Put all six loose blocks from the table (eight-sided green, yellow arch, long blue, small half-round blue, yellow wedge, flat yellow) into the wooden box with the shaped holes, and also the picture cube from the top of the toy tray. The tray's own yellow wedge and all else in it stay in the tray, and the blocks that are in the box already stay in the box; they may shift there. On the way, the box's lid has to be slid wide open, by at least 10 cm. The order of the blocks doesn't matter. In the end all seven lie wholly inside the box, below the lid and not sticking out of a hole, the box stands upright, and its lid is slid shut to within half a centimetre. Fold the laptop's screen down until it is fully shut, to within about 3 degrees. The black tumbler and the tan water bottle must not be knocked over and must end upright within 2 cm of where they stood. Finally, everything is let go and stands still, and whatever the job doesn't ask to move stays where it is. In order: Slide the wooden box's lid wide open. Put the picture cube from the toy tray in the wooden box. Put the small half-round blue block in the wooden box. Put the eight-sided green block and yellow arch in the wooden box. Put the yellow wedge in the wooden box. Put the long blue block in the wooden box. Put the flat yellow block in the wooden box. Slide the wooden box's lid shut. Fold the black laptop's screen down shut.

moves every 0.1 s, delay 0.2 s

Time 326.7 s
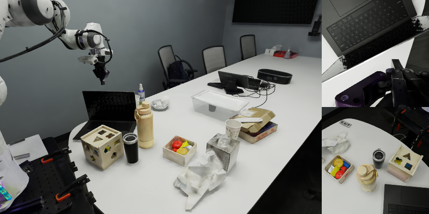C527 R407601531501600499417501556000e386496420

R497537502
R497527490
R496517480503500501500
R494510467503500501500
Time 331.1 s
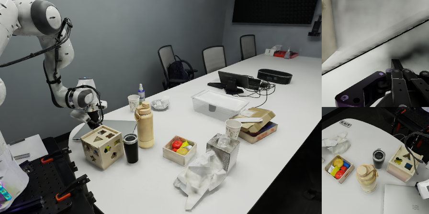C527 R401663482500600500417500556000e388502423

R498500500
hold
hold
hold
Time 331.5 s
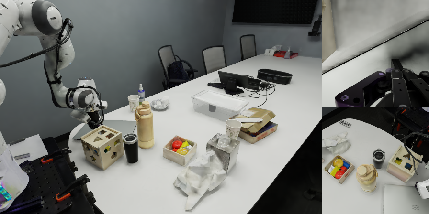C527 R401663482500600500417500555000e389502423

hold
R500487498500501500540
R500475497500500500540
R499456494500500500540
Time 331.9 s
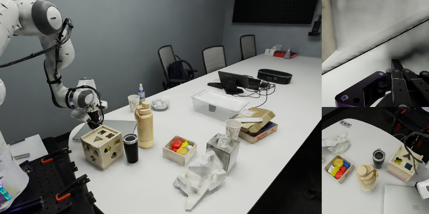C527 R401663482500600500417500556002e389502423

R499439488499500500540
R498427481498500500540
R497421476497500500540
R497421472497500500540
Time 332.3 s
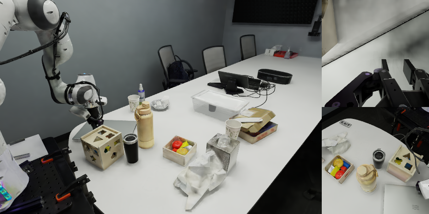C527 R402655484500600502417499556035e389496420

R497423470497500500540
R498433471497500499531
R499443472497500499522
R500461477497500499513
